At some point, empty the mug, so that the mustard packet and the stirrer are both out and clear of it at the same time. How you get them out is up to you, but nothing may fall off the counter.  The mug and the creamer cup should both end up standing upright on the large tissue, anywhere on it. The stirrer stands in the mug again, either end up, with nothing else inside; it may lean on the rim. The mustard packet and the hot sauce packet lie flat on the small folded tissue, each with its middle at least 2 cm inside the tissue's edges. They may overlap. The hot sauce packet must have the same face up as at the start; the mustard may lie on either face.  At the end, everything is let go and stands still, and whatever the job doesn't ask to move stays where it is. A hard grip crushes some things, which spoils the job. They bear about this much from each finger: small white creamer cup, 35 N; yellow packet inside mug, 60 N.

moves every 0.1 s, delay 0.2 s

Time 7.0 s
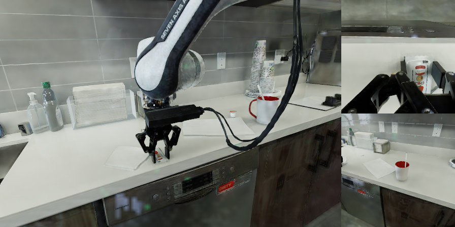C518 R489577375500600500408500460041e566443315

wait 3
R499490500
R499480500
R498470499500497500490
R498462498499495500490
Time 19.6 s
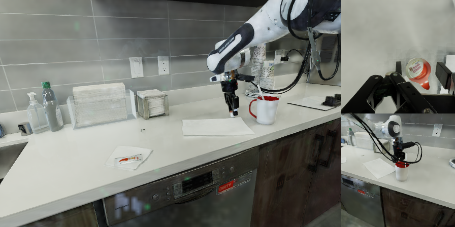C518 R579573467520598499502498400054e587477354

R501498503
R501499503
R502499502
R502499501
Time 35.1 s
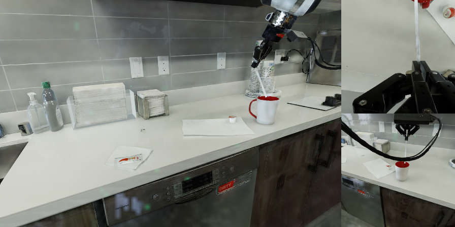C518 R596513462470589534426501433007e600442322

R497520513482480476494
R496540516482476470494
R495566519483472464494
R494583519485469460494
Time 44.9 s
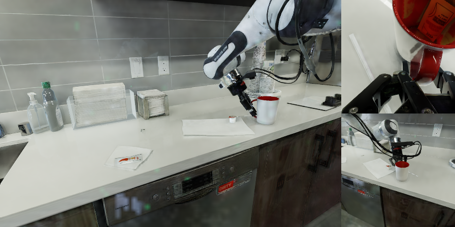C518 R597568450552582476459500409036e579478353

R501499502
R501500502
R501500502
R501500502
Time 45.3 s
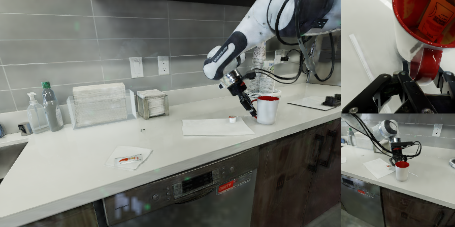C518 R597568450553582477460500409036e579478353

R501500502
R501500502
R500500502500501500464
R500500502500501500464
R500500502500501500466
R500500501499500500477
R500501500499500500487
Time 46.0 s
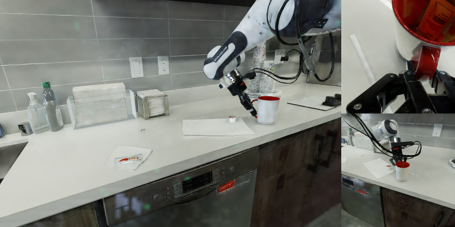C518 R597568450553582477459500409018e579478353

R500502500499500501488
R500502500499500501488
R500502500499500501488
hold
R499502500
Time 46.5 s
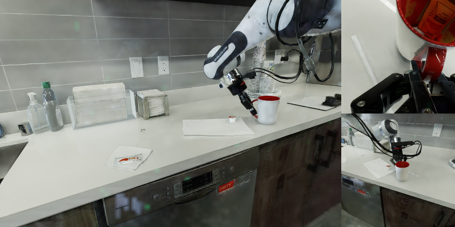C518 R598568451553582477459501409012e579478353

R499502500
R499502499
R499502499
R499502499
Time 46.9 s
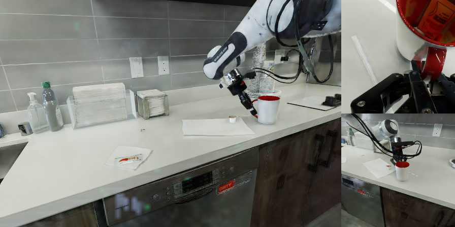C518 R598568451553582476459500409012e579479353

R499502499
R499491498
R500480497
R500458495
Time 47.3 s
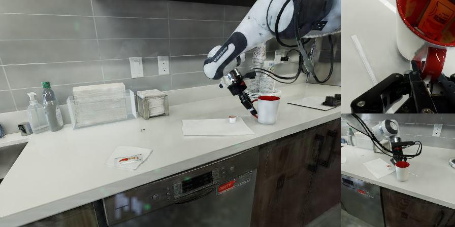C518 R598568451553582476460500409012e579479353

R500437492
R490427486500499501490
R480425481501497502490
R459440472501494505490
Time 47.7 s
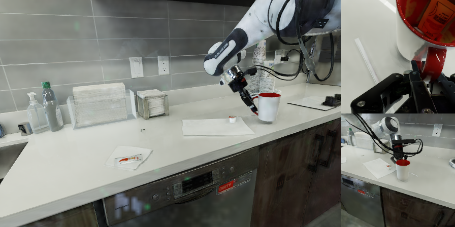C518 R598562451552582476459499409012e580477352

R442455463501492507490
R428468454501490508490
R421474451501489509490
R419477450503488510490
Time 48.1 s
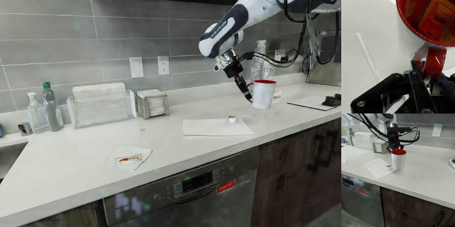C518 R586548448547586480464498407012e578467346

R421477450504489510490
R423477451505490510490
R424477451505490510490
R424478451505490511490
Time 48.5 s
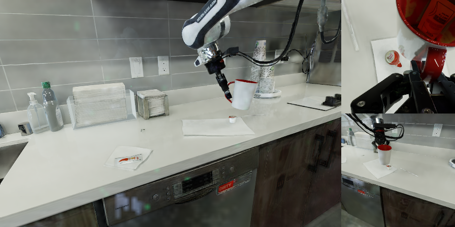C518 R560544438539591486477495403012e574457337

R424479452505490511490
R425480453505491512490
R425482453504491512490
R425484454504492514490
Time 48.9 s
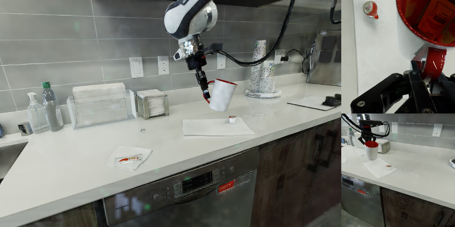C518 R534540426529596492490495401012e572451329

R425486454503492515490
R425488454503493516490
R425489455502493517490
R425491455501493518490
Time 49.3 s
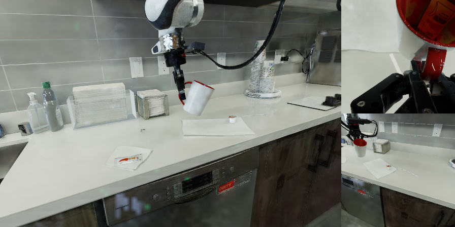C518 R508538415514599496501496400012e570448324

R425492455501493520490
R425494455500493521490
R426496455500492522490
R425497455499492522490
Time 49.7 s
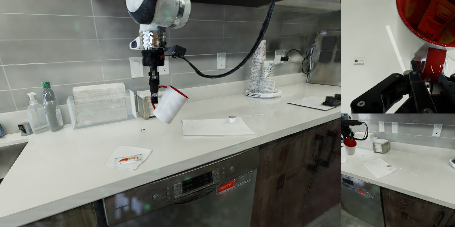C518 R482537404494600495509496400012e568447322

R424499455499492522490
R423500456499492522490
R421502458499492522490
R430508463499494522490
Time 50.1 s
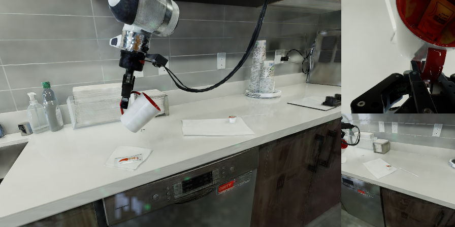C518 R458537391471595491517496402012e565447321

R438514468498495522490
R457519478499497519490
R474522486499498515490
R489514493500499509490
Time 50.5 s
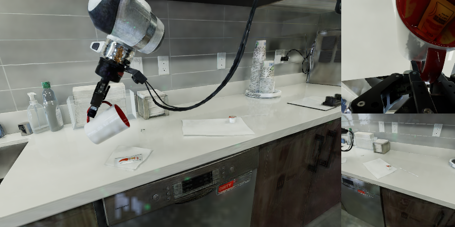C518 R436540381450586485524497403012e561451324

R498505495501499505490
R501497495502499502490
R500492492
R500492491
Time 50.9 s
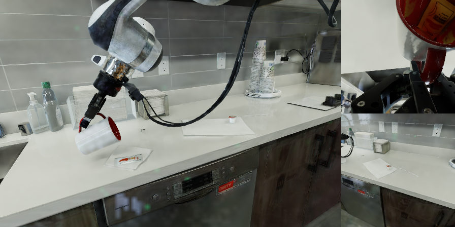C518 R432547381442580483525497403012e560455328

R500492491
R501494492
R504496494
R505498496
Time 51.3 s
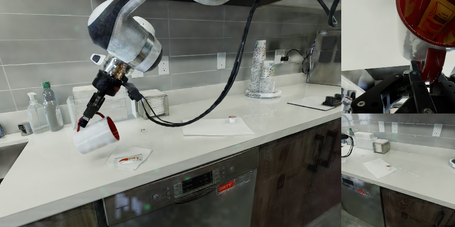C518 R431546380441579483526498403012e560455328

R504499497
R503501499
R501501501
R500502502
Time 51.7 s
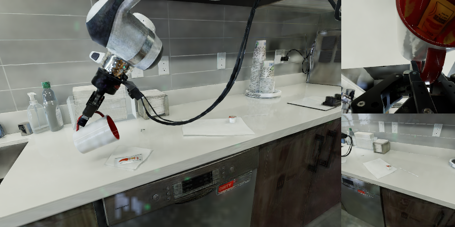C518 R431544378442580484526500403012e561454326

R499501503
R499501502
R498500501
R497500500
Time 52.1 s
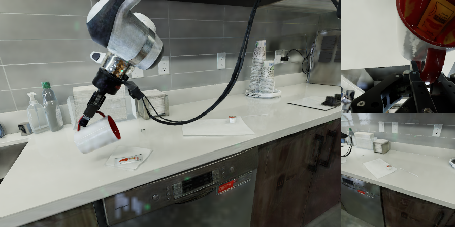C518 R432545378442580484526500403012e561453326

R497499500
R498499501
R498499502
R498499502
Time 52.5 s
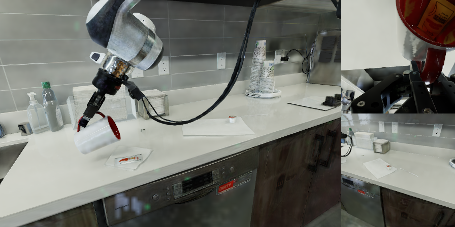C518 R432545378442580484526500403012e561453326

R498499502
R499500501
hold
hold
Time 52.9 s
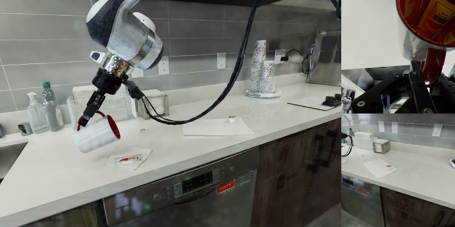C518 R432545379442580485526500403012e561453326

hold
R503502500498500506490
R507502501496500511490
R515503504494500521490
R524504506493500527490
R530502508493500530490
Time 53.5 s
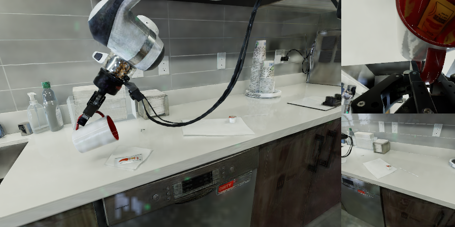C518 R431544379437575483525499403012e563454328

R532499508494500529490
R530494506494500529490
R527489503494499529490
R525486500494499529490
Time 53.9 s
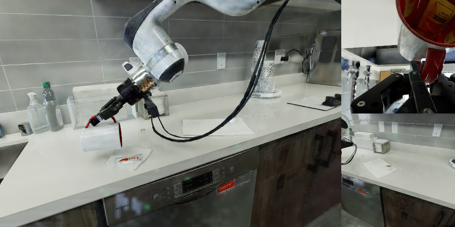C518 R439545382418553478525498403012e576457337

R525482498493498530490
R525480499493498531490
R525478499493498532490
R521478498494498528490
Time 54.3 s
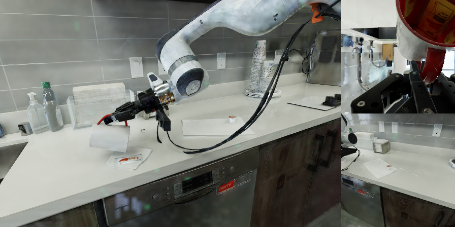C518 R448545385407528477524499403012e590465347

R517477497495499525490
R509478495497499517490
R503478492498498512490
R499479490500498507490
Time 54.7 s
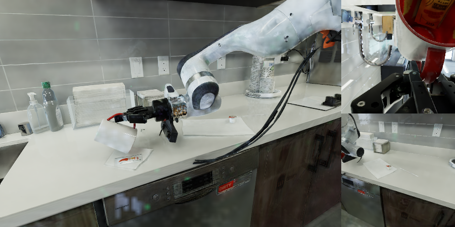C518 R455544387403504476524499403012e601475353

R498479490500497505490
R488480488501498503490
R478481486501498501490
R465484484502498498490
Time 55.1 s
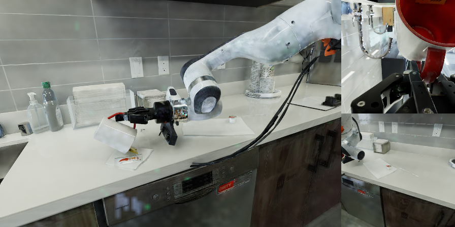C518 R455543387403499476524499403012e603479354

R455490483503499494490
R451488484505499486490
R451484485506499479490
R455477487508499471490
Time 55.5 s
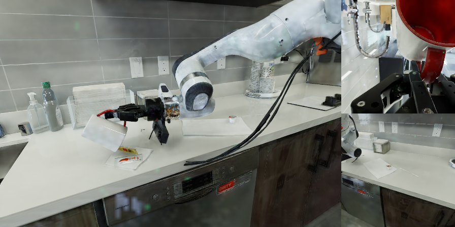C518 R447540383403500475525499403012e598477354

R459471489510499464490
R469472491511499465490
R477474495511500469490
R490481500508502479490
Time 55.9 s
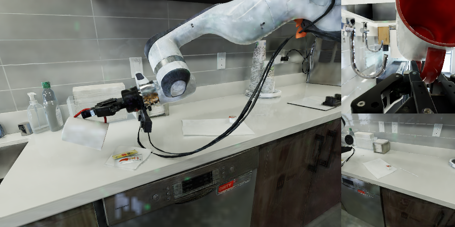C518 R432536378406523473527498404012e584469348

R500491506505503487490
R507501510503502493490
R509507511501502495490
R508508509501501496490
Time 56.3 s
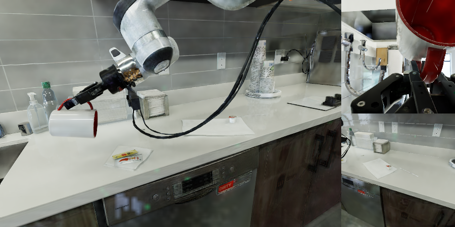C518 R426529375412542476527500404012e573457337

R506505505501501497490
R503502501
hold
hold
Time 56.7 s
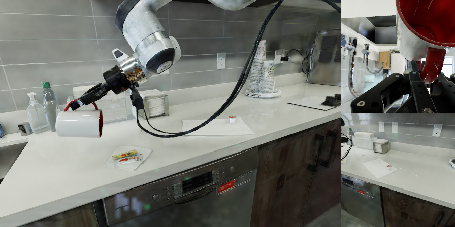C518 R427531378413544477526500403012e573456336

hold
hold
hold
R501499498
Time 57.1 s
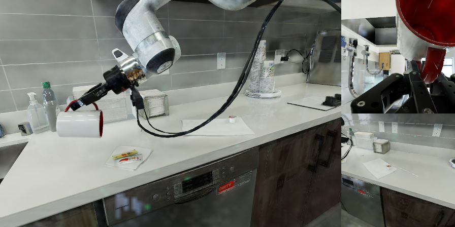C518 R428531378414545477526500403012e573456336

R501498498
R501499499
hold
hold
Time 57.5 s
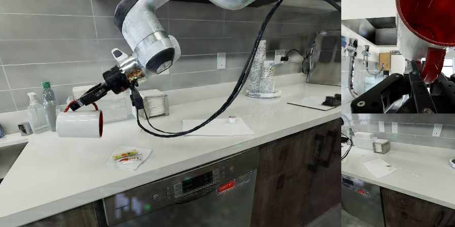C518 R428531378414545477525500403012e573456336

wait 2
R510499507501500494490
R520499512502500489490
R541499523506499478490
R558498531508499468490
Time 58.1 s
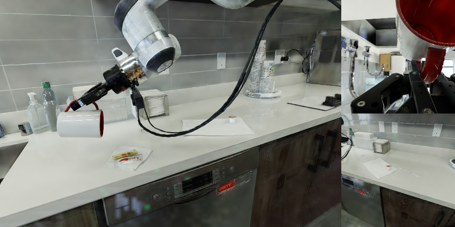C518 R429531378414547478525500403012e574455335

R572498537510499460490
R579495541512500457490
R582495542512500457490
R582499543512500457490
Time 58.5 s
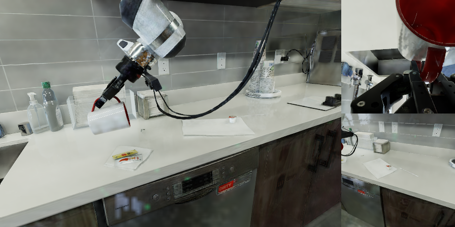C518 R445533388433572482526500403012e574449328

R582507543511499458490
R581513543510498459490
R579519543510497461490
R578522543509497462490
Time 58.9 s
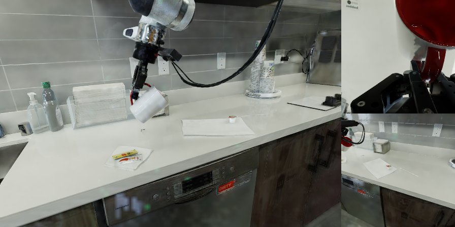C518 R472531401471596494526502403012e573444321

R577525542509497464490
R576528542509496464490
R576529542508496465490
R575529541508495464490
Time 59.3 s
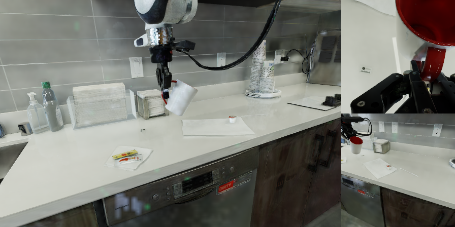C518 R498535413509599506528503404012e571445322

R567530537507496468490
R558530533506496471490
R539531523504497479490
R524531514502497484490
